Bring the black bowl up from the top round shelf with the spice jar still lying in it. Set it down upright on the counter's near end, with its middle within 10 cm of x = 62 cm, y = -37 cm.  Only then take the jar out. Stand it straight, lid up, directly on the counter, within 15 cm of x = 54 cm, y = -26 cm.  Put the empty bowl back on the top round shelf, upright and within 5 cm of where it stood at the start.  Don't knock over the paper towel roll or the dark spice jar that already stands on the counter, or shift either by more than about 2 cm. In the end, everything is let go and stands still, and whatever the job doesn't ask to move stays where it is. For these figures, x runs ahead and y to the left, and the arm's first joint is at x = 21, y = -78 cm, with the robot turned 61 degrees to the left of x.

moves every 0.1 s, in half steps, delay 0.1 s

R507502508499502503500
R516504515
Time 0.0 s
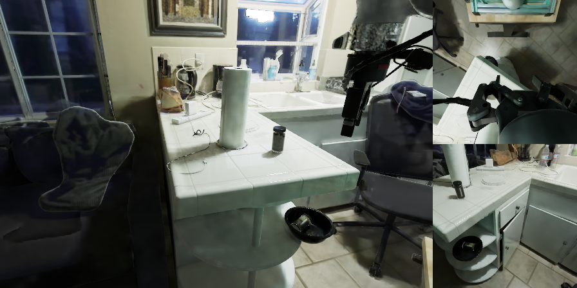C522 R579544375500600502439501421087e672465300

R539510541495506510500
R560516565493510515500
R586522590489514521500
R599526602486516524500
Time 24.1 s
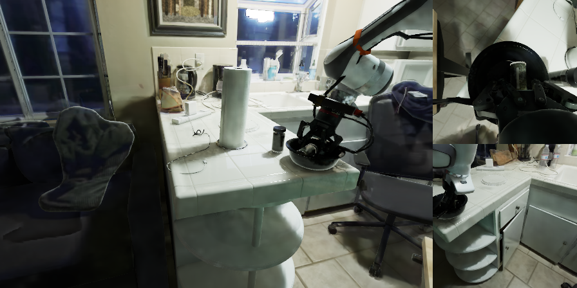C522 R577581424454586477431481570053e640464341

R491514505503502501460
R492512503503502501460
R496512501502500499460
R497512499502500499460
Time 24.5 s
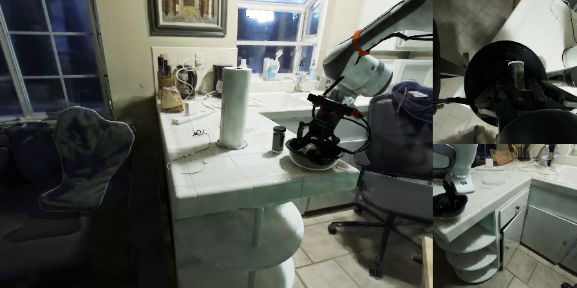C522 R576581425452585479432479570043e640464341

R497512499
R499512498
R499512498
R499512498
R502494495
R504478492
R507438491
R509398488
R509374488
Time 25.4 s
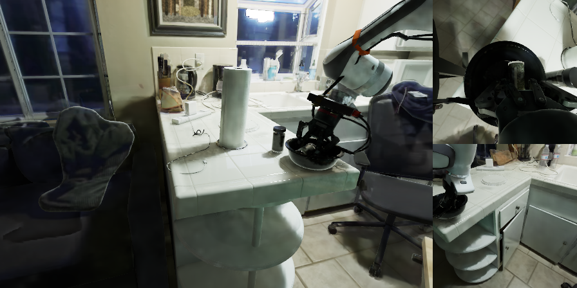C522 R575579425452586480432478570043e641464339

R510362488
R512392487
R516430486
R519462487494502496490
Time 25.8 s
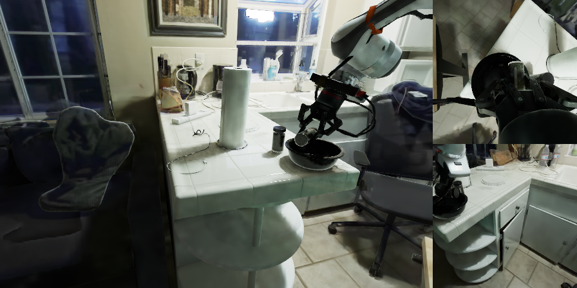C522 R574565425451585482432476569043e644462334

R519478489493500494490
R517482489493500494490
R518482491494500496490
R515480494
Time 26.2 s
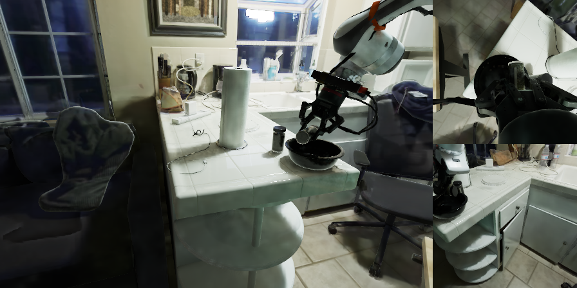C522 R575564424452586480432478570043e645462333

R512480498
R508484499
R502492499
hold
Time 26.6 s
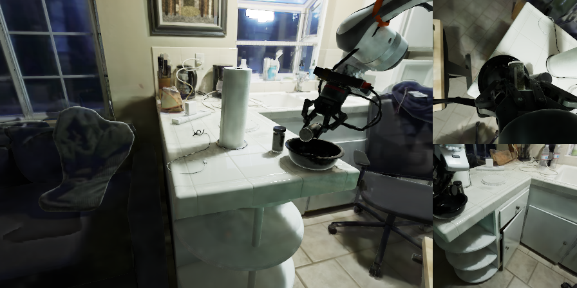C522 R577561424452586479432479570043e646462332

hold
R498504501
R498504501
R498504501
R498504501
R498504501
R498504501
R498504501
R498504501
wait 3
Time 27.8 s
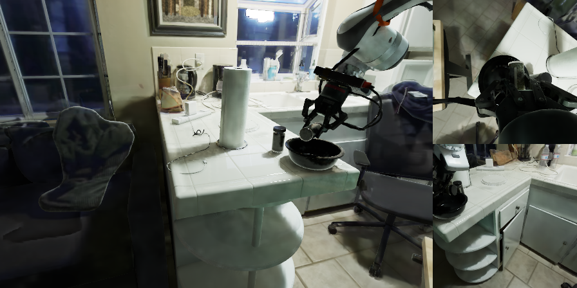C522 R577561424453586479432479570043e646462332

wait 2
R491500499507498495490
R485498499514496493490
R471498498527492486490
R462496495538490482490
R457494486543488478490
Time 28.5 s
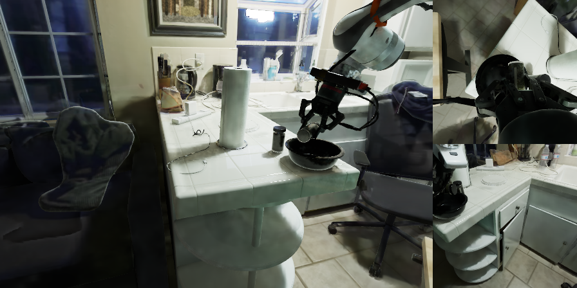C522 R573562425459590485427477565043e645461331

R457490482546488479490
R463490480547488478490
R466490483547488478490
R468492482548488480490
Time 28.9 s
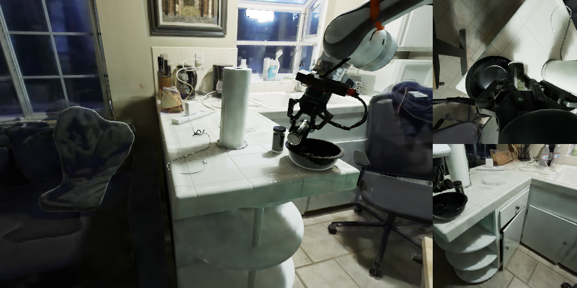C522 R566562423470595501420474554043e645461327

R466492483548488480490
R465494485548488480490
R465494485548488480490
R463496486548486480490
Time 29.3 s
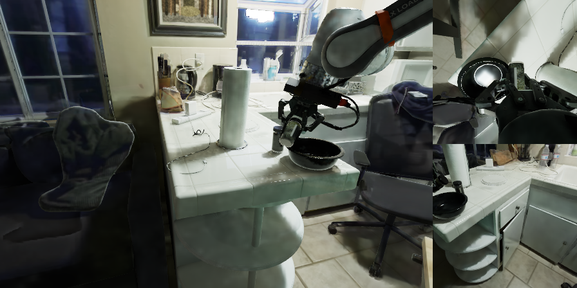C522 R559562421482596522413474541043e645460323

R466496489546486481490
R465496492547486483490
R463498492547486483490
R459502492546484481490
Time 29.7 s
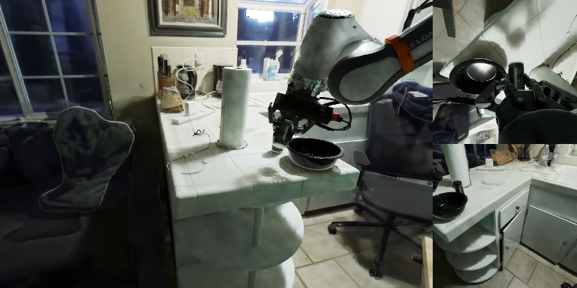C522 R553562420491589544407477528043e642461322

R454508491544484482490
R452512492542484480490
R453512494541484479490
R450510497543484478490
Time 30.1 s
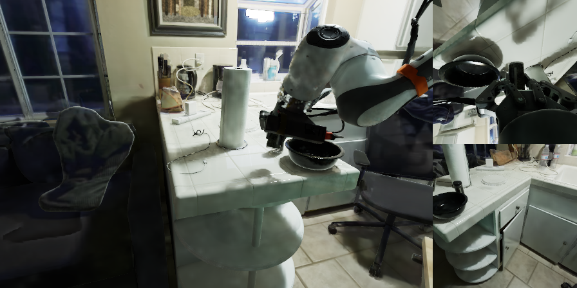C522 R547563418496577564403483515043e639461322

R446508498543486478490
R444510497543486478490
R440512494543484478490
R449530493532486484490
